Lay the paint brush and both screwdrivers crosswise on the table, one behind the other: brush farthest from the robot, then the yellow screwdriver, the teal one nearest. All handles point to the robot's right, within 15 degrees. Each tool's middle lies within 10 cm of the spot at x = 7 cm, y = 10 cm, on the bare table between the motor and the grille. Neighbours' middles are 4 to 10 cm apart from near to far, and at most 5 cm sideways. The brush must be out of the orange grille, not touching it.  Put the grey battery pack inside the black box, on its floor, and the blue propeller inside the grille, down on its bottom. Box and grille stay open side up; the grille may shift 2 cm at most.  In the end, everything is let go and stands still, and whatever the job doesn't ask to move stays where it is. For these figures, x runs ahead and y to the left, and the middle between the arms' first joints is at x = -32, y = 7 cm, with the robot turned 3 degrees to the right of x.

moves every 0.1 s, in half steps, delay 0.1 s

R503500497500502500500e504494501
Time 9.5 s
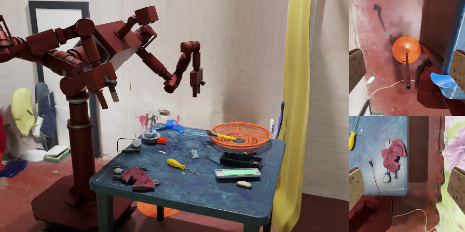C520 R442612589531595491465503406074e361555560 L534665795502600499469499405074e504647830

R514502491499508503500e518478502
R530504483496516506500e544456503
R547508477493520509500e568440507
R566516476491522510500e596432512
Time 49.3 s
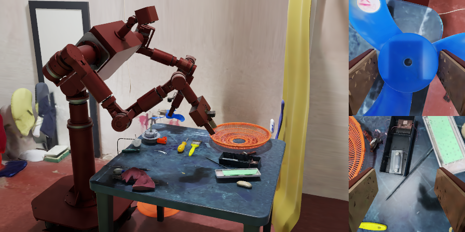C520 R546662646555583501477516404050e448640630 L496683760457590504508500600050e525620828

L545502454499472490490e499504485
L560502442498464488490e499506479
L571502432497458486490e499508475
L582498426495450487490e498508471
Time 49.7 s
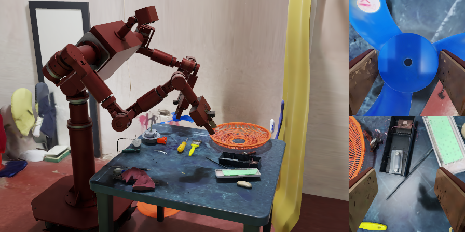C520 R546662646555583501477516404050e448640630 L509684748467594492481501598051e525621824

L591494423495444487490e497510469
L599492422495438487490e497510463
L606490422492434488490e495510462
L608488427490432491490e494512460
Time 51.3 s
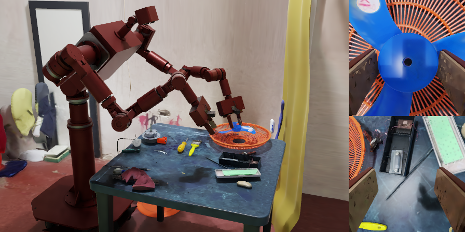C520 R546662646555583501477516404050e448640630 L585685714529590467419505441051e516629791

L518520504495470504490e489502476
L511518502495476504490e490504484
L507516502499484503490e493500486
L504508501501490502490e497500491
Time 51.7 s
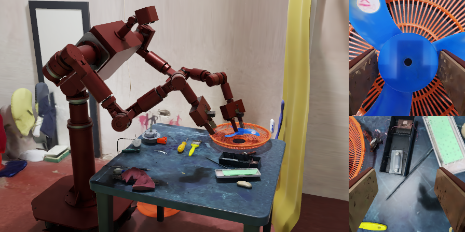C520 R546662646555583501477516404050e448640630 L588689714532590470432501427051e514630787

Le499500498
hold
hold
hold
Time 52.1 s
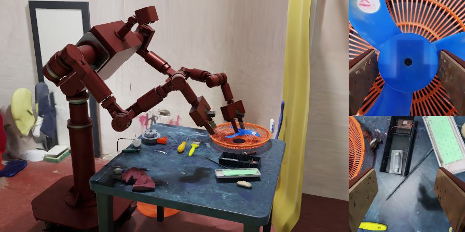C520 R546662646555583501477516404050e448640630 L588690714532590471433501426051e514630786

hold
L500506500
L498514501
L496522501
L497526503
L499526503
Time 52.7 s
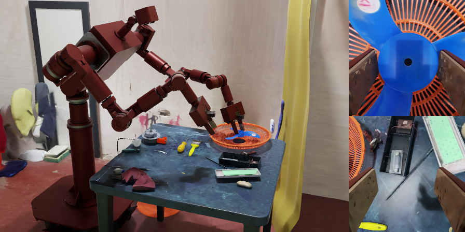C520 R546662646555583501477516404050e448640630 L588693715533590471433500426051e513630786

L498524501
L498520501
L498516501e503500509
L498508501500502500516e503500509
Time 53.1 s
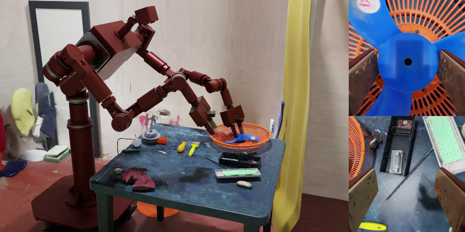C520 R546662646555583501477516404050e448640630 L587698714533590471433501426051e512631786

L501502502500500500516
hold
hold
hold
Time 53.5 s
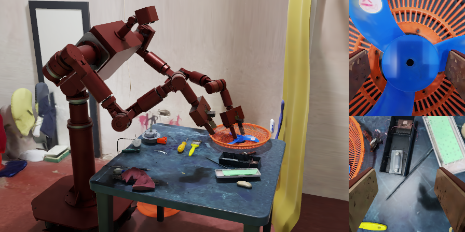C520 R546662646555583501477516404050e448640630 L588698715533590471433501426066e513631787

hold
L497484503
L496466506
L483444519
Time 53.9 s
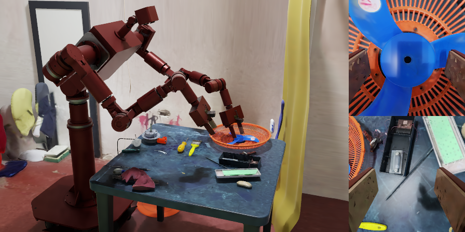C520 R546662646555583501477516404050e448640630 L587695715532590471433500426066e513632789

L474428533
L468424541
L463424545
L463424545
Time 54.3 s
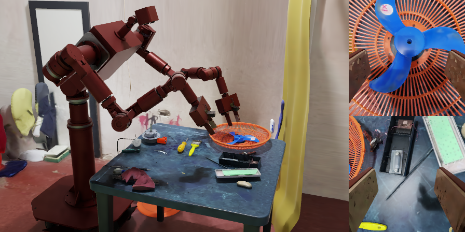C520 R546662646555583501477516404050e448640630 L579678723532590471433500426066e515634798

L462424548
L480458526
L496490506
hold
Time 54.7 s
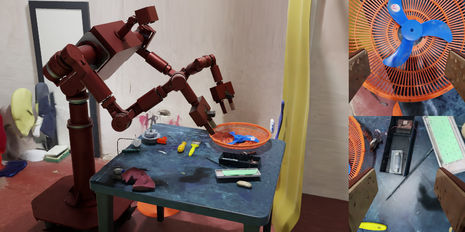C520 R546662646555583501477516404050e448640630 L575668729533590471433501426066e516635804

hold
R493504511501498502500e497502499
R472510540501492504500e492506494
R439520573501486508500e485512488
R404536598499478515500e479516484
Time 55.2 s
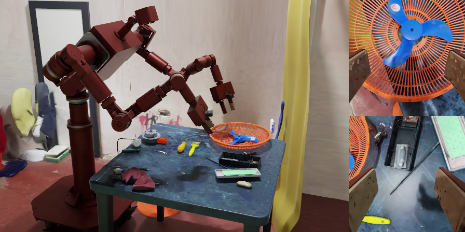C520 R539664654553585504482516403050e446642628 L575668729533590471433501426066e516635804

R367552609497472522500e474518480
R330564608495468527500e470520475
R301572591493466532500e466520472
R281574564488466536500e466518470
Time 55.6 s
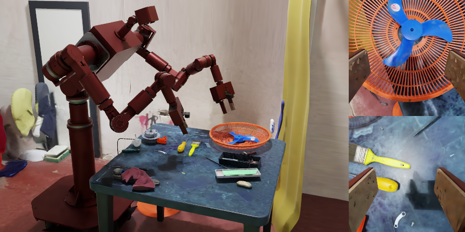C520 R503677677532594512502512401050e440646623 L575668729533590471433501426066e516635804

R276568534485466535500e468516471
R288556506484468533500e470514470
R320540484483474529500e477510476
R366524476486480520500e483506483
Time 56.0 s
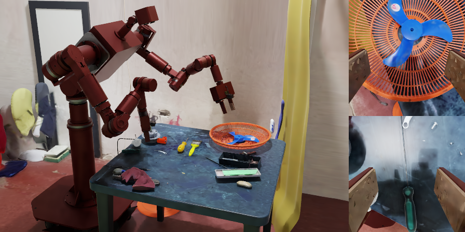C520 R458689680506600504523503403050e434649618 L575668729533590471433501426066e516635804

R422514483491488512500e490504489
R472506493495494504500e497500497
R495500498
hold
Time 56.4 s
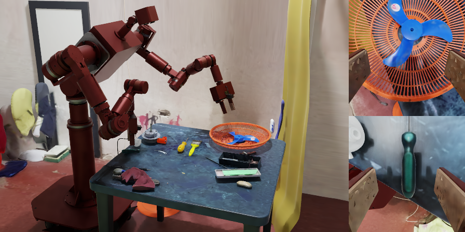C520 R448691678500600500528500404050e432649616 L575668729533590471433501426066e516635804

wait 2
R500506500
R500512500
R499518498500500500494
R501522496501500502494
R499522496501498502495e501492480
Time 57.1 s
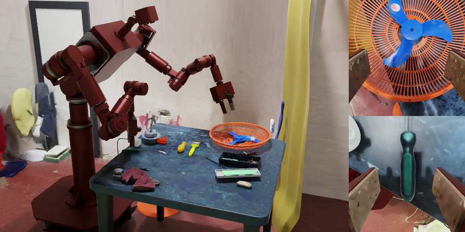C520 R448694677500600500528500404045e432649614 L575668729533590471433501426066e516635804

R499522496e503490480
R501522496
R499524498
R499522498
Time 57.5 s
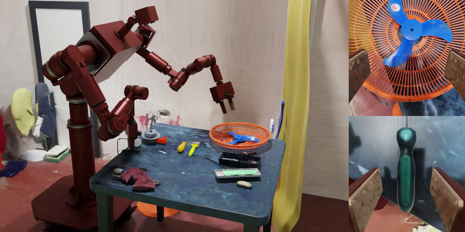C520 R448699677500600500529500404042e431649612 L575668729533590471433501426066e516635804

R499520498
R500516500
R500514500e507492491
R500508500500500500467e509490490
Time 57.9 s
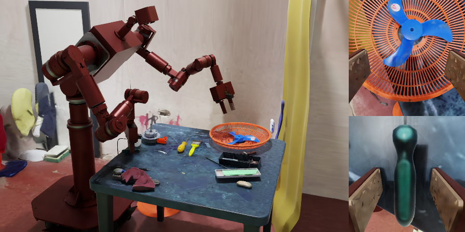C520 R447703677499600500529500404042e430649611 L575668729533590471433501426066e516635804

R501500497499500498467
R500500500499500498490
R500500500500500500490
R500500500500500500490
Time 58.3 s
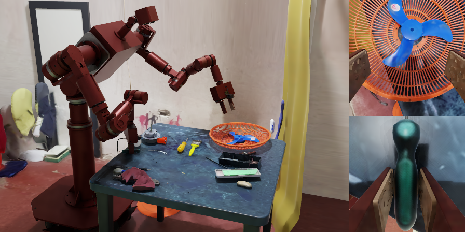C520 R447703677500600500529500404020e431649610 L575668729533590471433501426066e516635804

R500492500
R500482500
R515464507500494500490
R531448514500488500490
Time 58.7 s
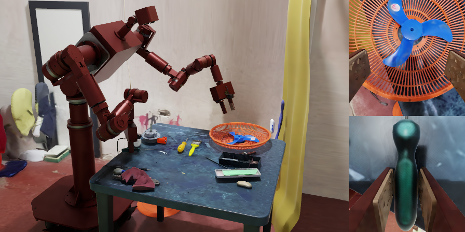C520 R448699677500600500531500405020e433647611 L575668729533590471433501426066e516635804

R538440518500486500490
R541440519500486500490
R523466511502492499490e535472509
R505492502e514486497
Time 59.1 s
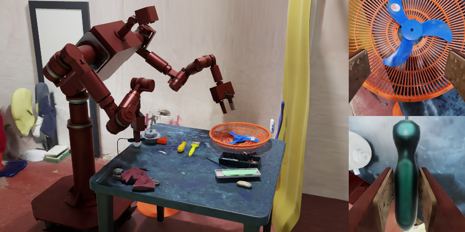C520 R456688681500600501540501408020e441642615 L575668729533590471433501426066e516635804

hold
hold
hold
R508500504500496500490
R515500507500492500490
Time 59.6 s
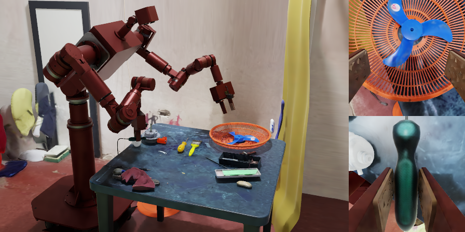C520 R456688680500600500541500409020e443640615 L575668729533590471433501426066e516635804

R520500510499488498490
R523500511499486498490
R524500513502486499490
R524498513502486499490
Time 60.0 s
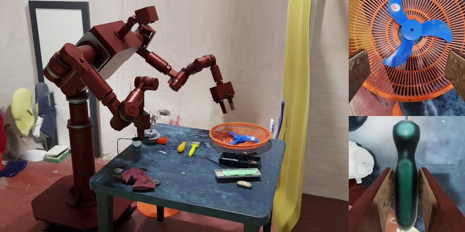C520 R461688683501600501550500413020e446638617 L575668729533590471433501426066e516635804

R525498510499486498490
R526500512499486498490
R524500513502486499490
R524500513502486499490
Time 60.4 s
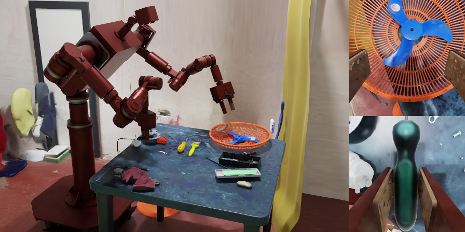C520 R466688685501600501559500420020e448636619 L575668729533590471433501426066e516635804

R525500510500486500490
R525498510500486500490
R524498513501486497490
R524500513501486497490
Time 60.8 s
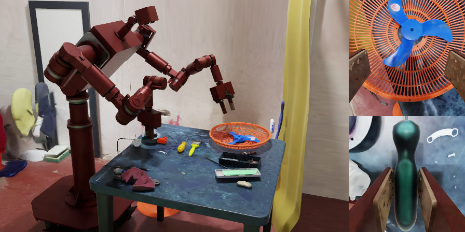C520 R472688688502600502568500427020e451633620 L575668729533590471433501426066e516635804

R526500512502486499490
R526500512500486500490
R523502511500486500490
R524502513502486499490
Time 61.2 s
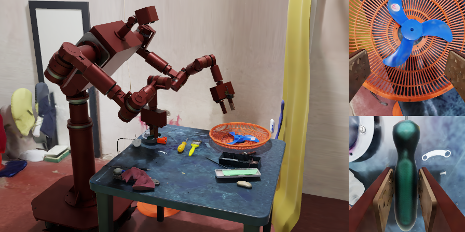C520 R477689690502600503576500435020e453631622 L575668729533590471433501426066e516635804

R524504513502486499490
R523506511501486497490
R523506511501488497490
R523508511500488500490
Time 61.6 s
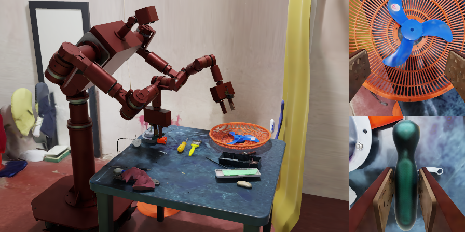C520 R482690692503600504582500443020e455629624 L575668729533590471433501426066e516635804

R523510511500486500490
R521510512502486499490
R521512512502488499490
R520512510500488500490
